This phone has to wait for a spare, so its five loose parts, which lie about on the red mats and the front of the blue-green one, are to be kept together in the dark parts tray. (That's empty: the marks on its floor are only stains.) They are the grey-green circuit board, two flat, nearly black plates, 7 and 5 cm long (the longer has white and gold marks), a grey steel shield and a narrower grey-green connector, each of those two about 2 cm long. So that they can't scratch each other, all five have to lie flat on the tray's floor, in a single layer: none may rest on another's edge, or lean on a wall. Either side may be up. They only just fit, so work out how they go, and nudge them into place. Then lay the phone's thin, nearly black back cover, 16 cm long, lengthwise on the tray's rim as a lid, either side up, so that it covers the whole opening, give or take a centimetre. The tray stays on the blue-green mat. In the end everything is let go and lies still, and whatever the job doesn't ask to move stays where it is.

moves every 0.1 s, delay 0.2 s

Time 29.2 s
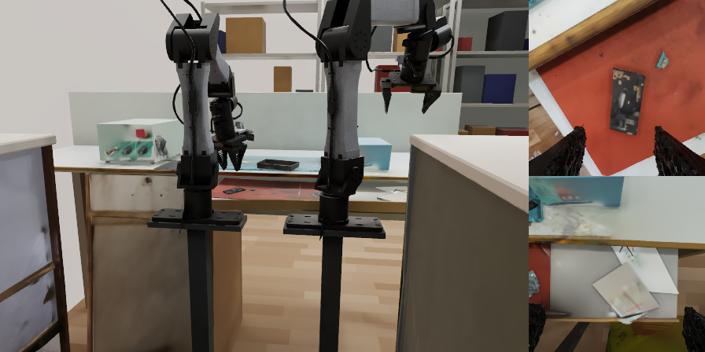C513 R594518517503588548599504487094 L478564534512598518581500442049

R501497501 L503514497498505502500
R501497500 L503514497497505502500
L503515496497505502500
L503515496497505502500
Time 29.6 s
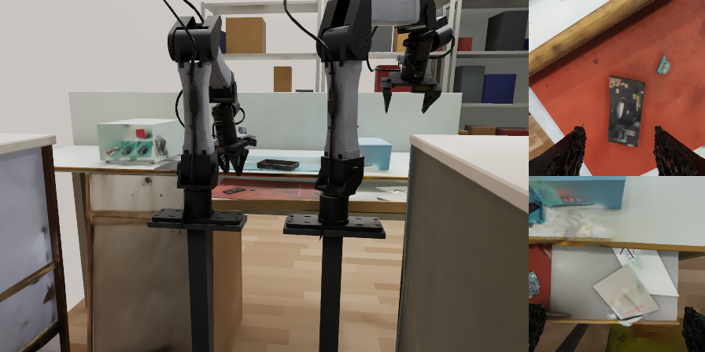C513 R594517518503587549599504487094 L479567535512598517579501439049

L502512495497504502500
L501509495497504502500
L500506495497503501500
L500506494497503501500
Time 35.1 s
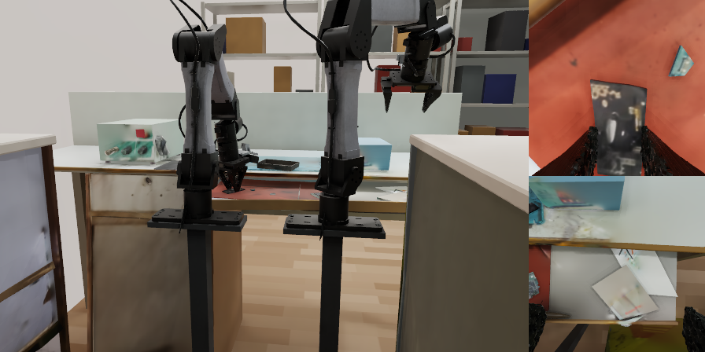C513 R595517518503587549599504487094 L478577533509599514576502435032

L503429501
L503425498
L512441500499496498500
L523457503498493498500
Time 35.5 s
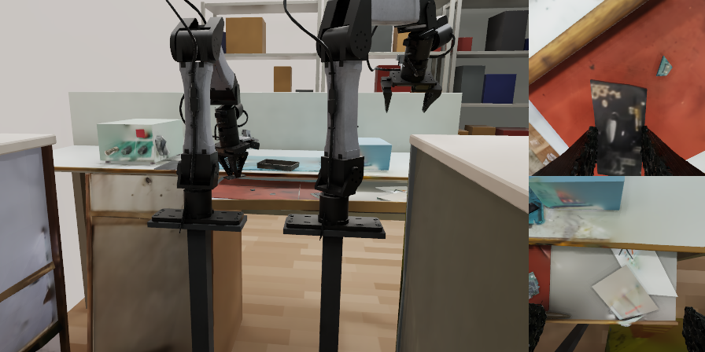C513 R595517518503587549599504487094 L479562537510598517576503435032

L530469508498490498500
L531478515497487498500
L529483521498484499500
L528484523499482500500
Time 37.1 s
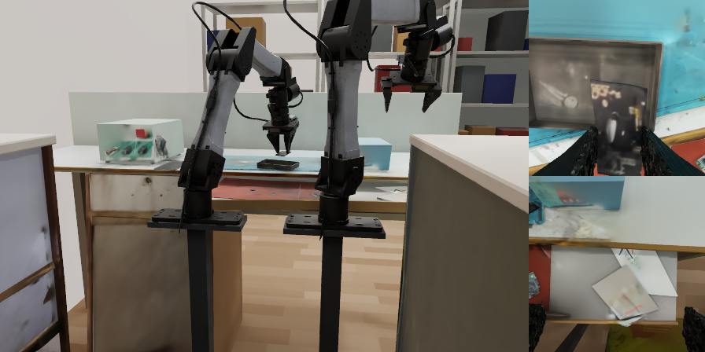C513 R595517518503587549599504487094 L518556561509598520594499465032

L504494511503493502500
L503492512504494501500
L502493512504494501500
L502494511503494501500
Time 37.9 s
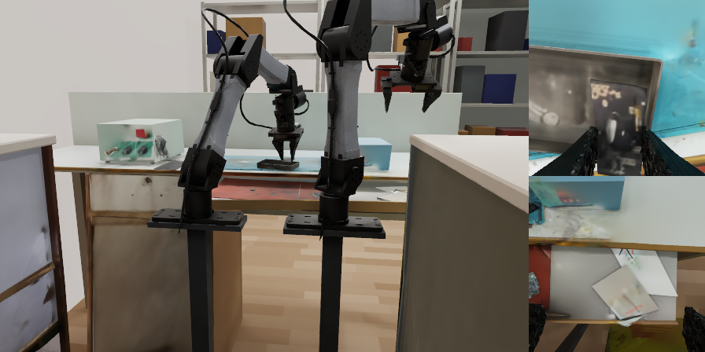C513 R595517518503587549599504487094 L521560563506598518596499471032

L499487509504497501500
L498488509504497501500
L499488509504497501500
L498490506503497501500
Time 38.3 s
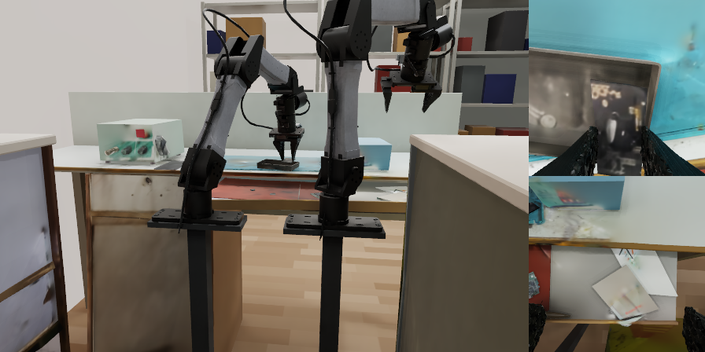C513 R595517518503587549599504487094 L522559564506598520596500472032

L497495502
L497498499
L498499499
L499499499
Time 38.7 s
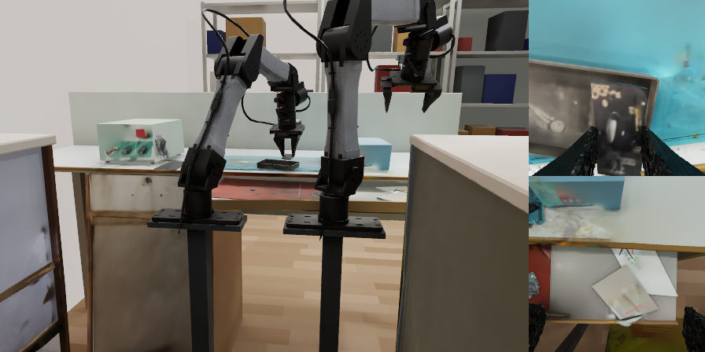C513 R595517518503587549599504487094 L522558566505597523597501474032

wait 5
L497505500499500501500
L495509501498499501500
L495510501
L495514501
L497517500497500502500
L497520500496500502500
L497519499496500502500
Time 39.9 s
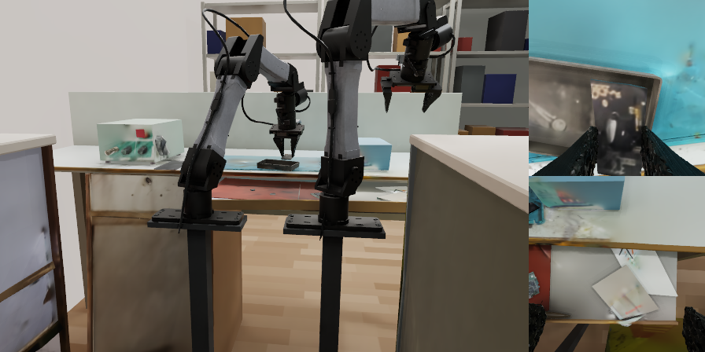C513 R595517518503587549599504487094 L521558566505597522597501474032

L497517501497500501500
L498514501
L498513501
L497515501498500501500
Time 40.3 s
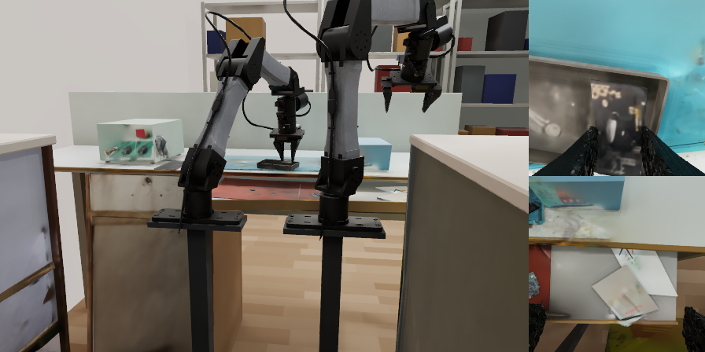C513 R595517518503587549599504487094 L521561565503598520597502474032

L497516500497500501500
L497516499497500501500
L497513500
L497510501
L498509500
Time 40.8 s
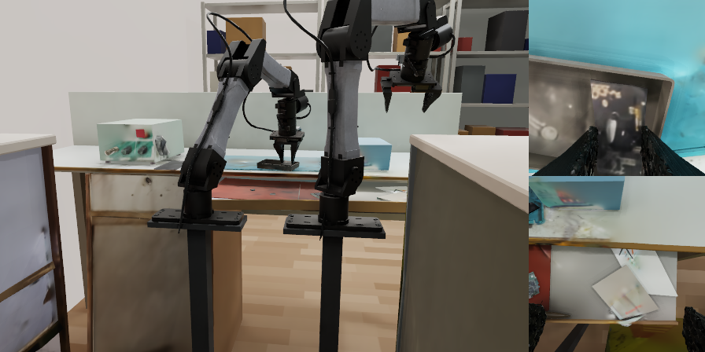C513 R595517518503587549599504487094 L521563565502598519597502474032

L498509501
L497509500
L497507500
L498505501
L499502502
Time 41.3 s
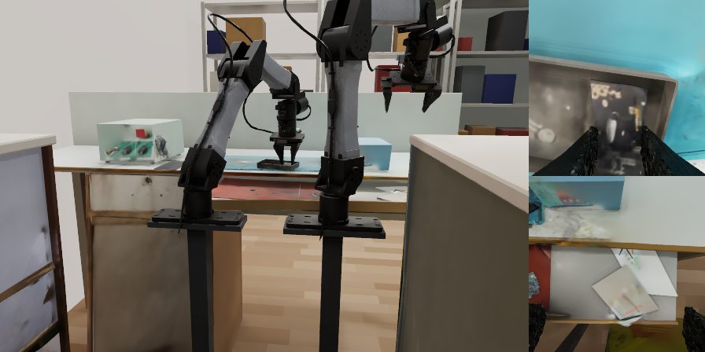C513 R595517518503587549599504487094 L520565565502599517597503474032

hold
hold
hold
hold
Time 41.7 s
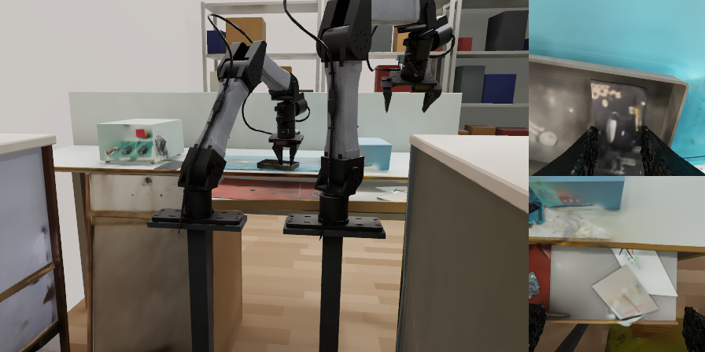C513 R595517518503587549599504487094 L520565565502598517597503475032

L500500499500500500514
L500500499500500500505
hold
hold
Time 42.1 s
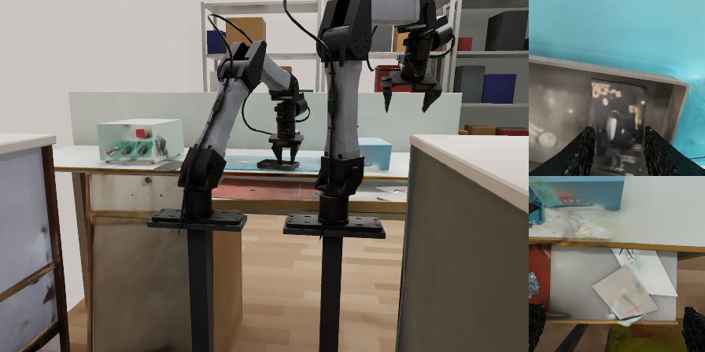C513 R595517518503587549599504487094 L520566565502598517597503475039

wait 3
L501487502503500499500
L502475503506500497500
L503465503508500496500
L503456504510500495500
L503448504511500494500
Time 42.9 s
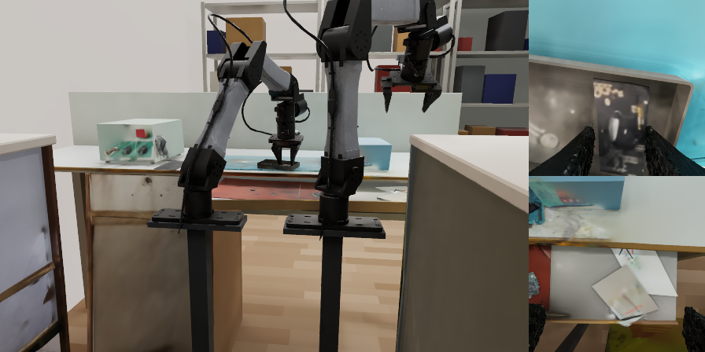C513 R595517518503587549599504487094 L520565565502598518597503475037

L503447503512500493500
L509458488508495495507
L516470474504490496507
L519479465501486497500
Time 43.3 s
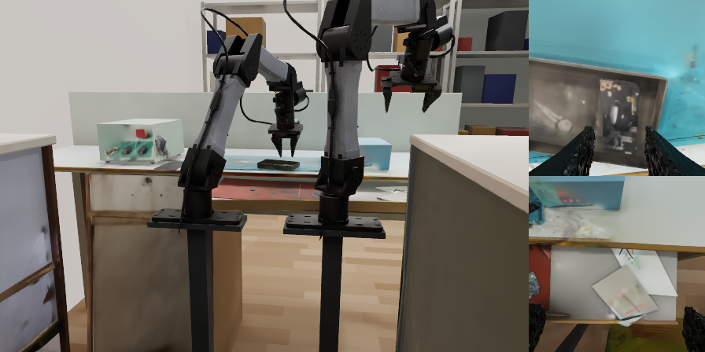C513 R595517518503587549599504487094 L520555566506597525597500475039

L523484458500484499507
L519484456500481499507
L515482459500479500500
L512481458500478500507
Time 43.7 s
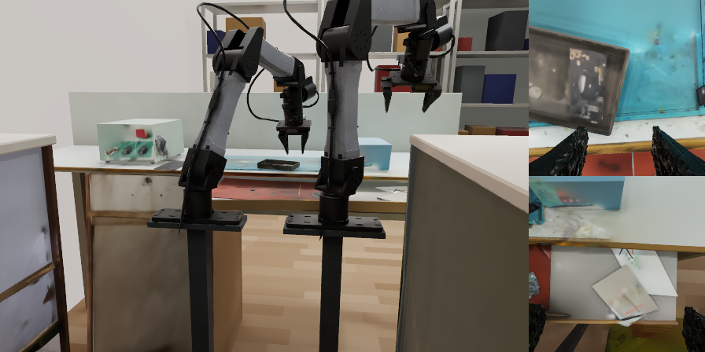C513 R595517518503587549599504487094 L530554553506597524599497487050

L511482458500478500507
L509484457500478500500
L509488457499478500506
L509492457499477500506
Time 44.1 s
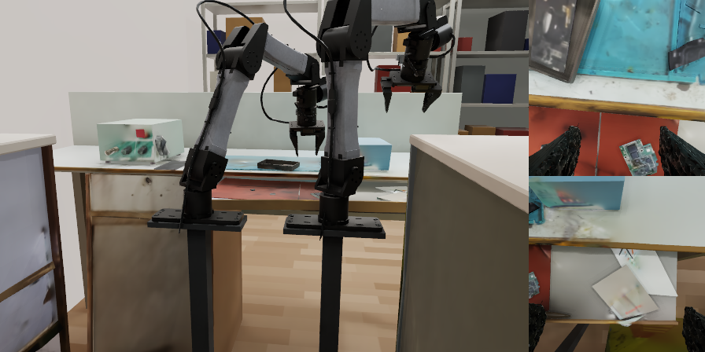C513 R595517518503587549599504487094 L536553543503597522600496502056

L506494462500479501500
L503505467500482501500
L500513474501484501500
L500518479502486500500
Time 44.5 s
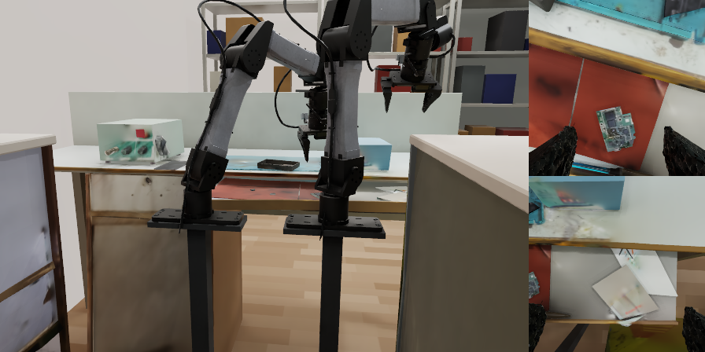C513 R595517518503587549599504487094 L542556531500598519598497518061

L504508489504489498500
L508505493505491497500
L508505496505493497500
L506508494504494498500
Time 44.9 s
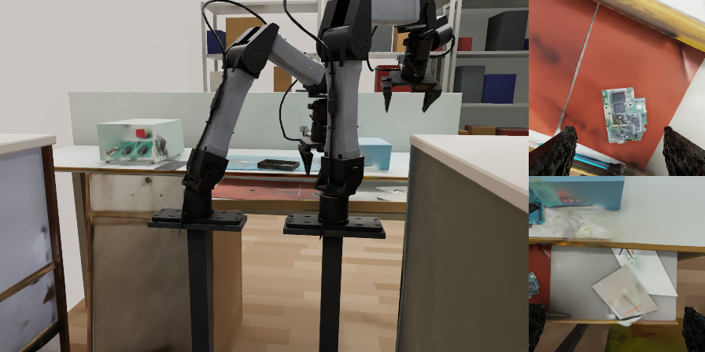C513 R595517518503587549599504487094 L542564524497599516596499528061

L505508494504495499500
L505506496504495500500
L504505497504496500500
L502505497503496501500
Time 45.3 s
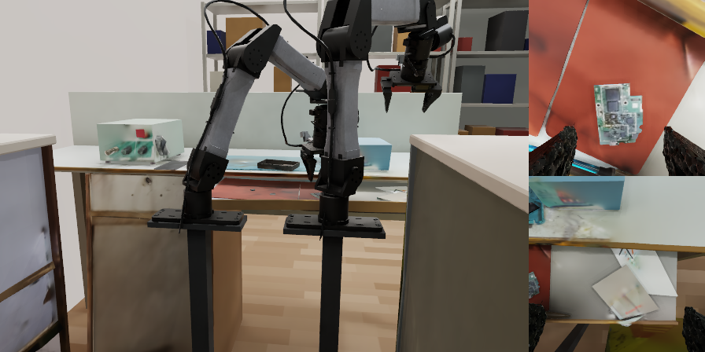C513 R595517518503587549599504487094 L543567522498599516595496532061

L500507496503496502500
L501508496502497502500
L500509495502497502500
L500507497502498502500
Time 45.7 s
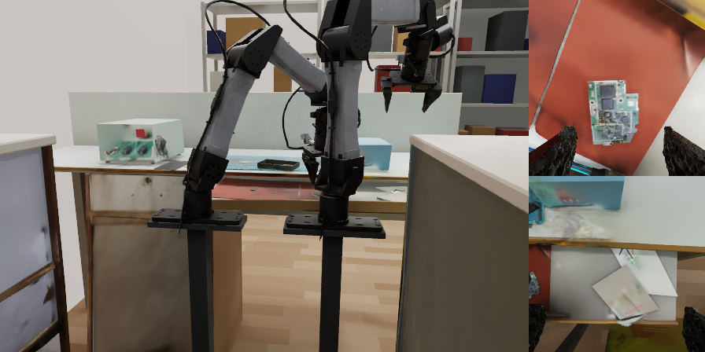C513 R595517518503587549599504487094 L544569522499599517594495534061

L499504497502498502500
L500502498502498502500
L499502498502498503500
L498502498502499503500
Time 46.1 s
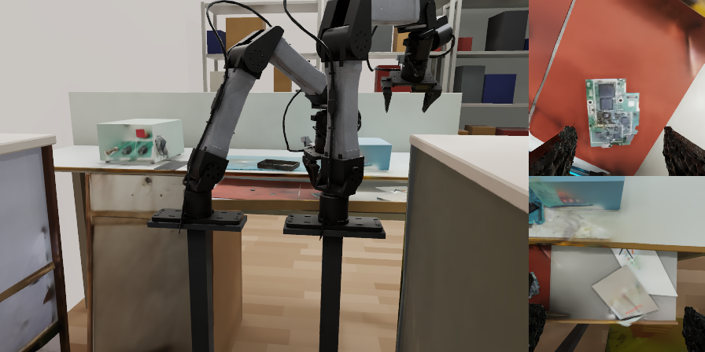C513 R595517518503587549599504487094 L545570522499599517594494535061

L498501498502499503500
L498500499502499503500
L497500499
L497500500
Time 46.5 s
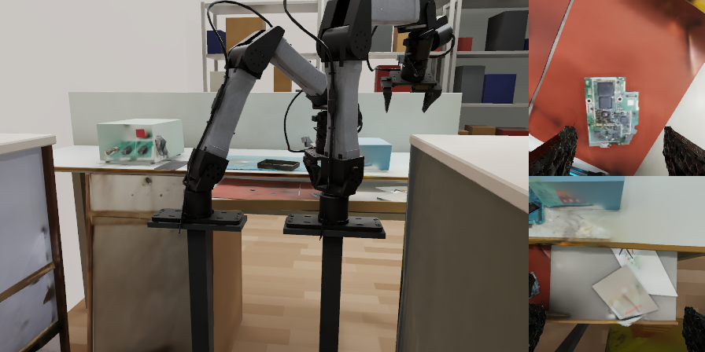C513 R595517518503587549599504487094 L545570521498598519593495535061

L497500500
L498499499
L498500499
L498499499
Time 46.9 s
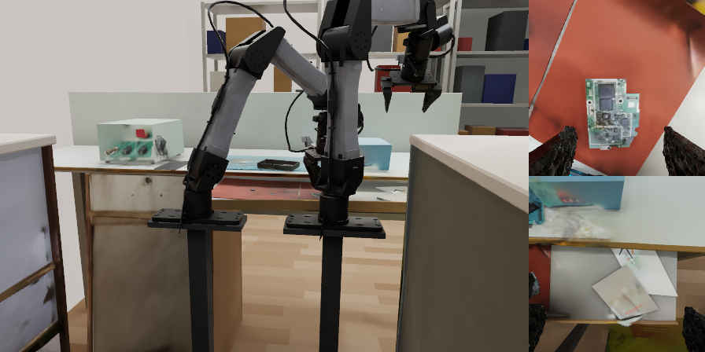C513 R595517518503587549599504487094 L545571521497598520593495536061

hold
hold
L499506500499500501500
L499511501
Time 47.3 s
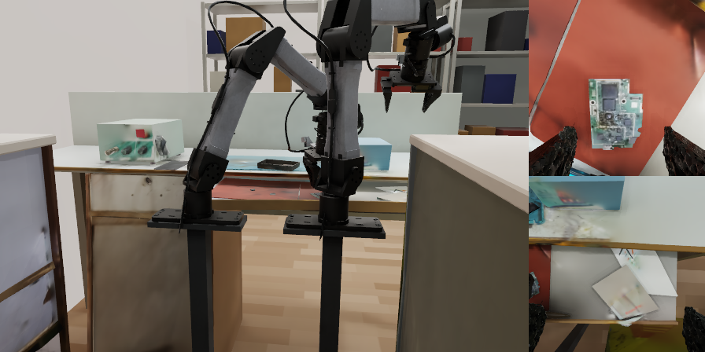C513 R595517518503587549599504487094 L544571521496598519593497536061

L498515502498500501500
L499513503
L500512503499500500500
L502511502
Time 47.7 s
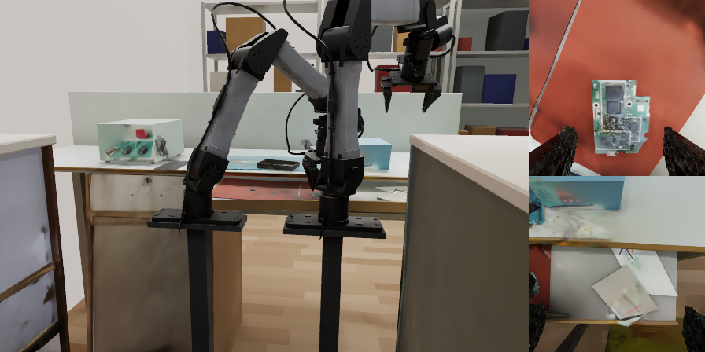C513 R595517518503587549599504487094 L543574521493598517593500536061

L502512503499500499500
L503510503
L503510503
L503510503500500498500
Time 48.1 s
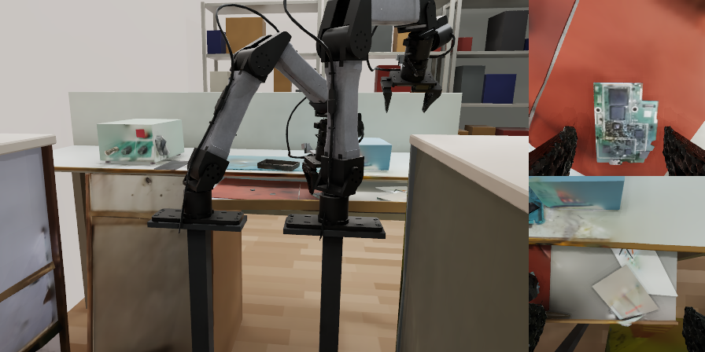C513 R595517518503587549599504487094 L543577520491598516593503536061

L502508503
L502507502
L502505502
L503505503
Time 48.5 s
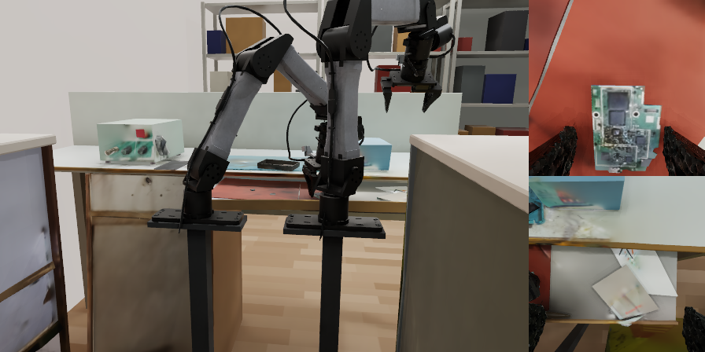C513 R595517518503587549599504487094 L543578520491598516593503536061

L502504503
L502504503
L502504502
L502504502500500498495
L501503502500500499495
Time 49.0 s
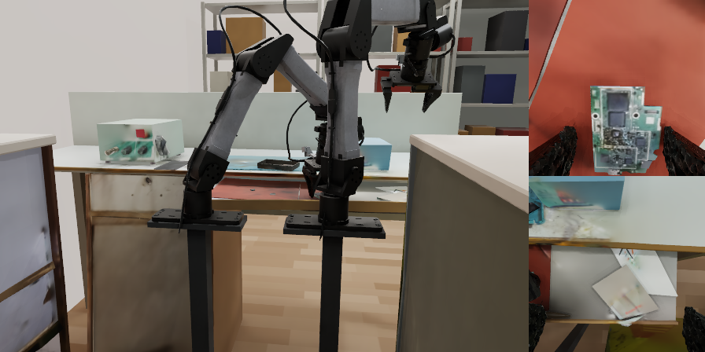C513 R595517518503587549599504487094 L543578520491598516593503536061

L500503501499500499494
L499503501499500500494
L499503500499500500494
L498503500499500500494
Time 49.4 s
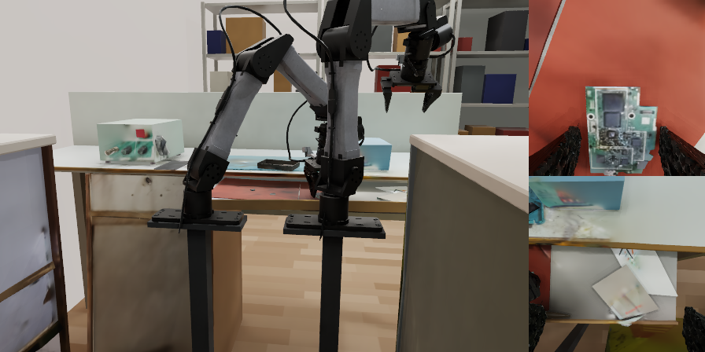C513 R595517518503587549599504487094 L544578521493598517593501536053

L497503500499500500494
L498503500499500500494
L497503499499500501494
L497503499499500501494
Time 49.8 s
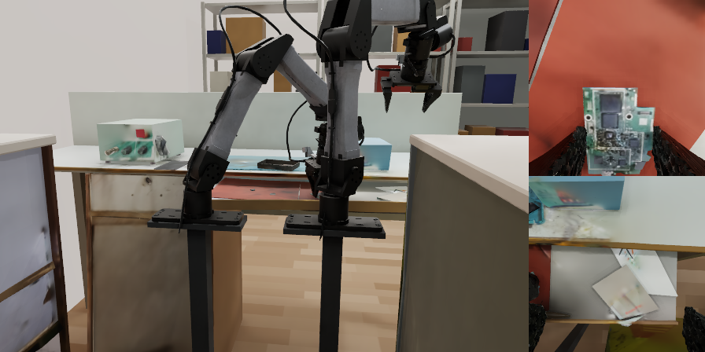C513 R595517518503587549599504487094 L544578521493598517593501536045

L497503499499500501495
L497503499499500501495
L497503499499500501507
L497503499
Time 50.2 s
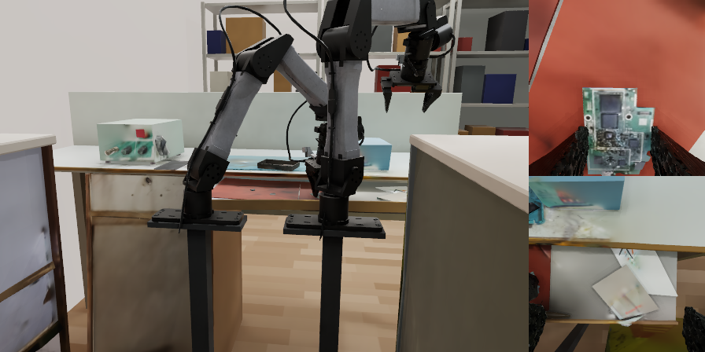C513 R595517518503587549599504487094 L544578521493598517593501536045

L497503499
L498503499
L498503499
L498503499
L498503499
L498503499
L498503499
L498503499
L498503499
L498503499
L498503499
L500491501500500498500
L502479502502500496500
L505457504504500493500
L508436506506500489500
L510416507508501486500
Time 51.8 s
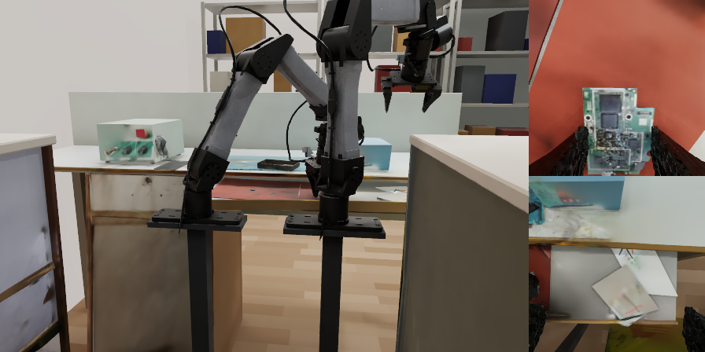C513 R595517518503587549599504487094 L544578521493598517593500536045

L509426505507501488500
L508425503507501488500
L493444511504506494500
L483453521502510498500
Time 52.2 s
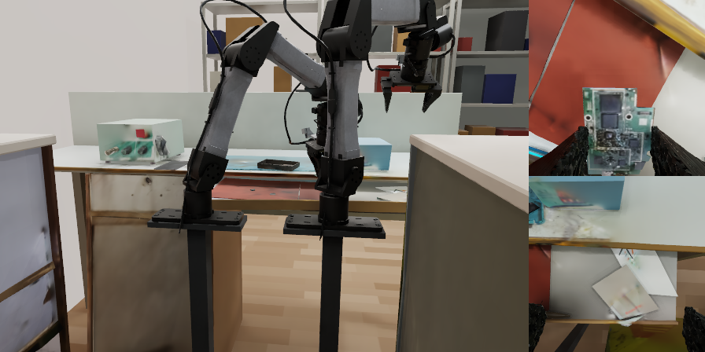C513 R595517518503587549599504487094 L547561524505597524592486536045

L476457530501514499500
L482463522501513499500
L483466519501516500500
L483468519502519500500
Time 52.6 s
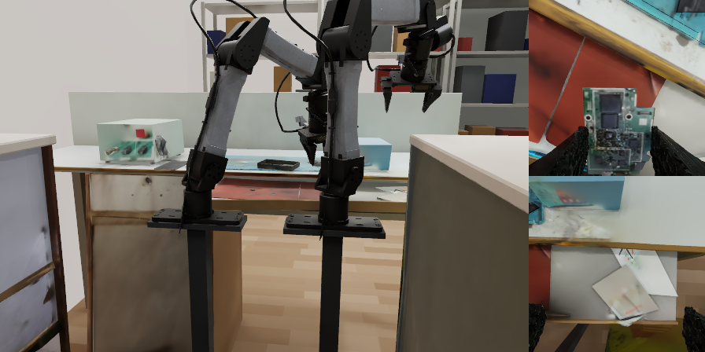C513 R595517518503587549599504487094 L539555534505597524595488529045

L482468525502520500500
L477470532502520500500
L477473533502522500500
L479478530501523501500
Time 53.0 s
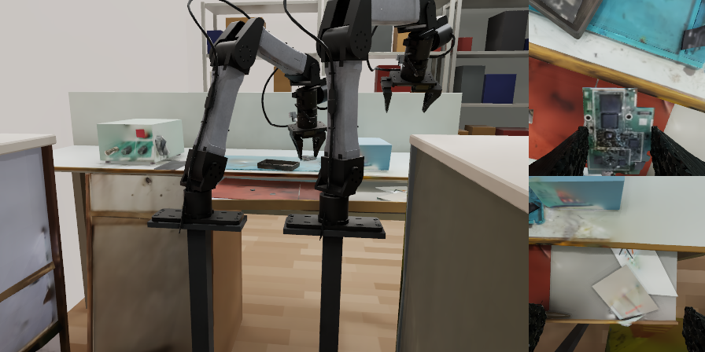C513 R595517518503587549599504487094 L532552542506597523598490517045

L479484529501524503500
L480487529501524503500
L479487530501523503500
L480488531501523503500
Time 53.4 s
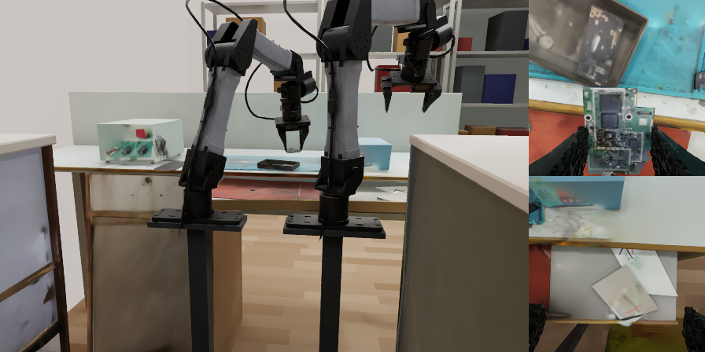C513 R595517518503587549599504487094 L521551554506597524600494497045

L481490531502523502500
L483493528502522502500
L491491517501517501500
L496494513501514500500
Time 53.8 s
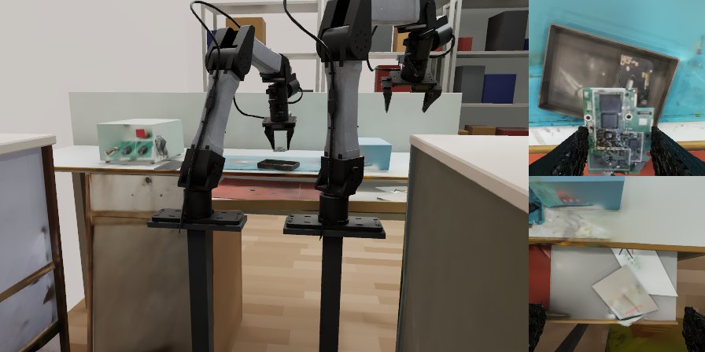C513 R595517518503587549599504487094 L513552564506597523598499482045

L500496510502512499500
L499498511502511498500
L499499512502508498500
L500499511502507498500
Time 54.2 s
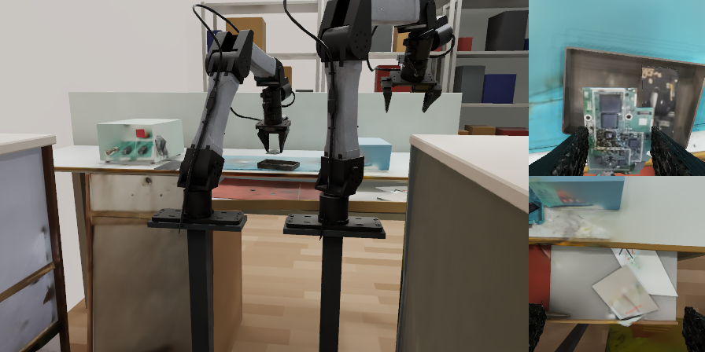C513 R595517518503587549599504487094 L509555567505598521596502471045

L503498511503506497500
L505496511503506497500
L504496511503505496500
L504497510503504497500
